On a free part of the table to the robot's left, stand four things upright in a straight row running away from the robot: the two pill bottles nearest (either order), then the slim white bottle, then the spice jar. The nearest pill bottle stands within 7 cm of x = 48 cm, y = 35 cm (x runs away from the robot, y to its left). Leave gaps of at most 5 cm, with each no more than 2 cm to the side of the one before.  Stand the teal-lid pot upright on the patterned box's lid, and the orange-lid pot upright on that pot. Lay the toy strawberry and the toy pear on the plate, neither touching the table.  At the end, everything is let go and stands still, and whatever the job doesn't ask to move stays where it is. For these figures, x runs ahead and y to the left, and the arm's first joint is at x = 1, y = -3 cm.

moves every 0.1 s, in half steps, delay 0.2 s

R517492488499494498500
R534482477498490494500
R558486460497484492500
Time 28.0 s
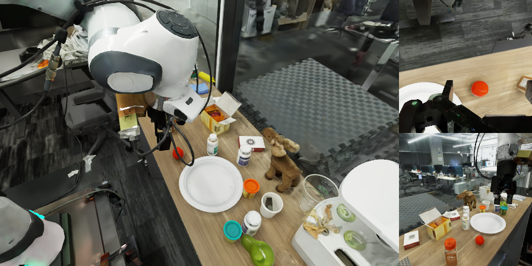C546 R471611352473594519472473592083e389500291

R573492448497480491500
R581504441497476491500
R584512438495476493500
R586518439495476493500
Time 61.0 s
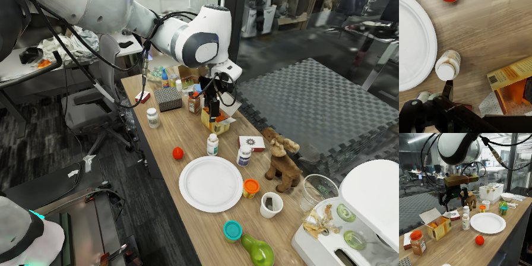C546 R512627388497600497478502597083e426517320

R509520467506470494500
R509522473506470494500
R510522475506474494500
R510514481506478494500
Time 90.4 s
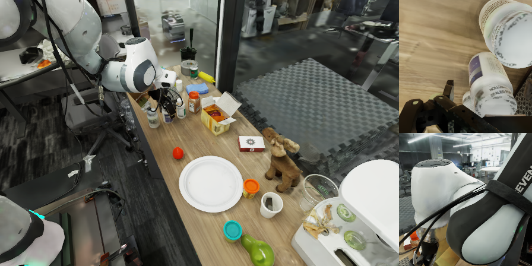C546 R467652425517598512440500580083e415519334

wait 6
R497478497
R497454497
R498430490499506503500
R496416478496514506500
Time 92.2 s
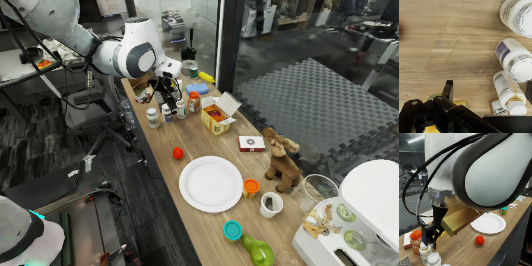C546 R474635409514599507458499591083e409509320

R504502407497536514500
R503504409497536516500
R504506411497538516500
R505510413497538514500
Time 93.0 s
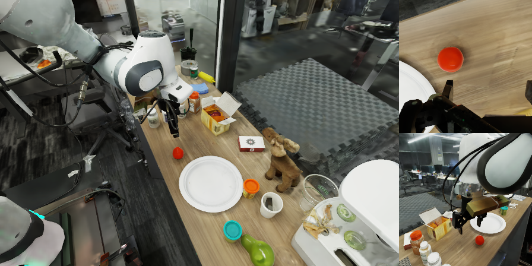C546 R481638382506600501488499599083e408506312

R494520470499524509500
R494522477501522508500
R496522482501520508500
R498518490501516508500
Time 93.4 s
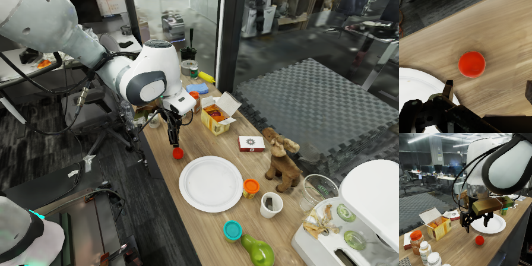C546 R482641375503600500497500600083e409506311

R499520498502514506500
R499522503501512504500
R498526507501510504500
R501528508501510504500
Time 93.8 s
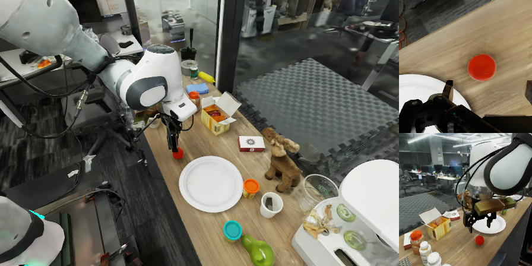C546 R481643372502600499501501600083e409506311

R503530509503510503500
R505528509503510503500
R504522511503510503500
R504516511503508503500
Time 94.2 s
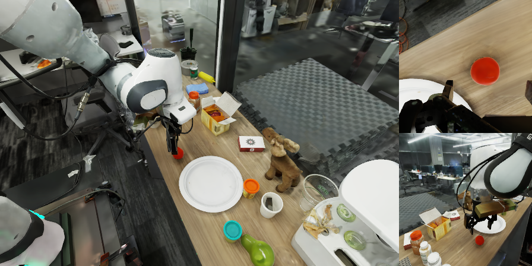C546 R481646371501600499502501600083e410507311

R503512514503508501500
R503510514503508501500
R503510514503508501500
R503510514503506501500
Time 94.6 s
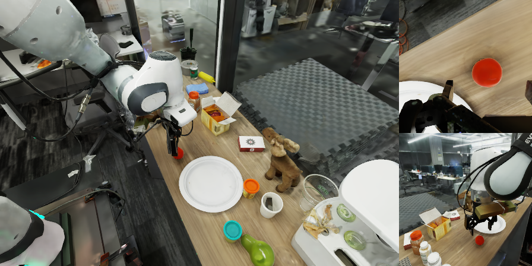C546 R481646371501600499503501600083e411507312

R504506511
R503504509
R503500509
R502498506
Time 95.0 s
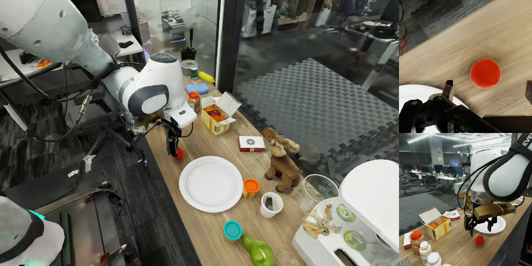C546 R481648371500600500506500600083e412508313

R501498504
hold
hold
hold
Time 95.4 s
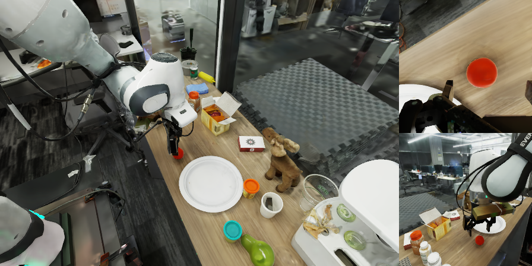C546 R482648373500600500506500600083e413508314

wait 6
R497516497
R496530495
R496540495
R499534498
R503530501
R505526502
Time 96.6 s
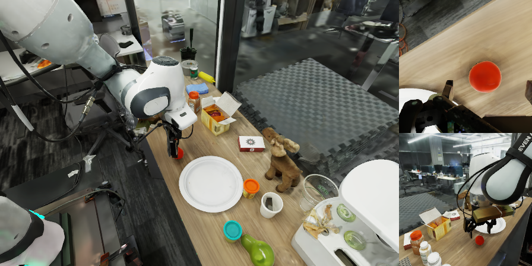C546 R481652372499600499506501600083e414509315

R505522502
R505522502
R503522503
R504522505
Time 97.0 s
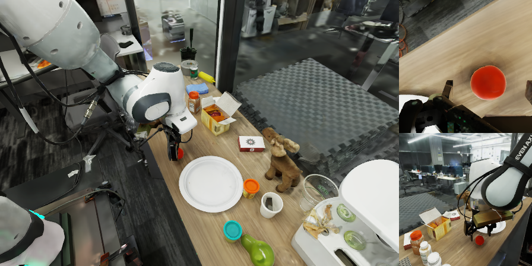C546 R481655371499600499506501600083e416510317

R504518505
R504512505
R506508504
R506504504
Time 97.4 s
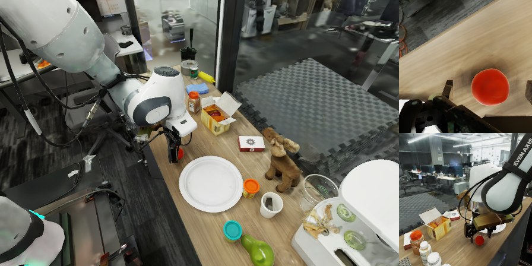C546 R481658371499600499506501600083e417511318

R506502504
R506500504
R506500504
R503502503
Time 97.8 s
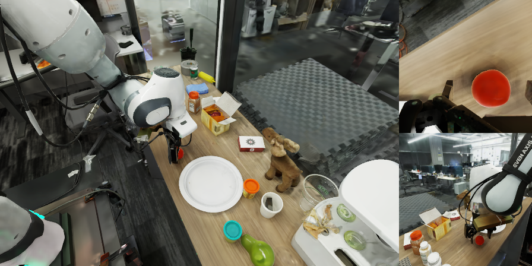C546 R481658371499600499506501600083e417512318

hold
hold
hold
hold
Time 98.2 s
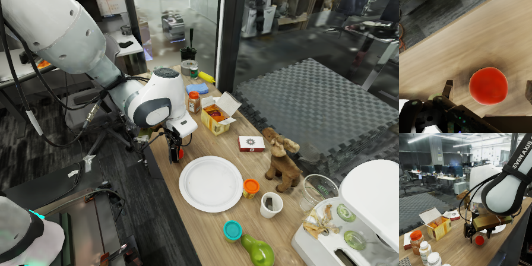C546 R482658372500600500506500600083e418512318

hold
hold
R497498499500500500460
R497498499500500500460
R497498499500500500460
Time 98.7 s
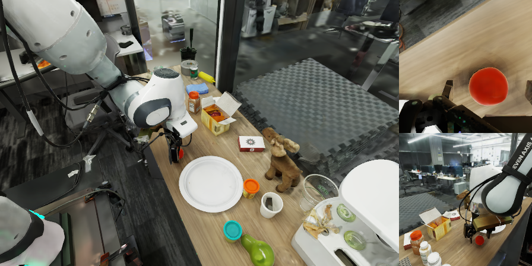C546 R482658372500600500506500600080e418512318

R497498499500500500460
R497498499500500500460
R497498499500500500460
R499498498500500500460
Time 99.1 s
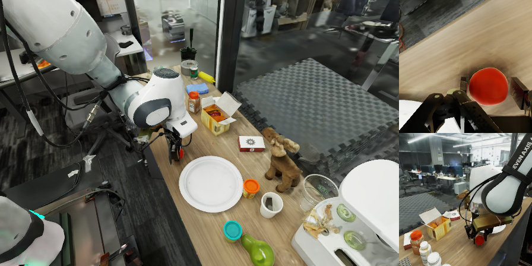C546 R482658372500600500506500600042e418512318

R499498498500500500462
R499498498500500500462
R499498498500500500462
hold
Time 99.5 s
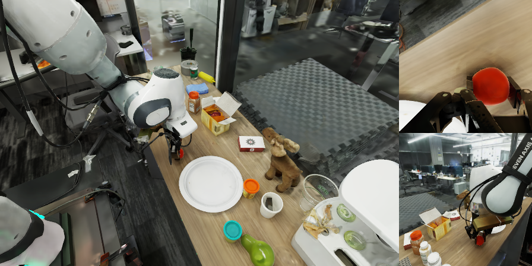C546 R482659372500600500506500600038e418512318

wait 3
R499474498500494500490
R501450497500490500490
R514430486500478500490
R524418472499470503490
R541432453497464503490
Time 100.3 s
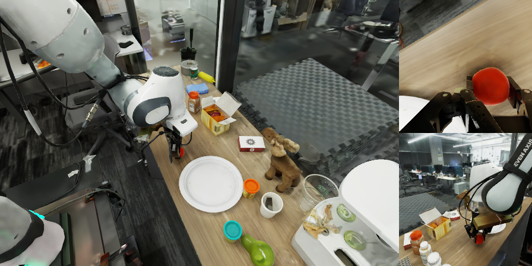C546 R483655373501600501502499600038e416510316

R555450440497462503490
R564476436497460503490
R570496436496460506490
R572510440496458506490
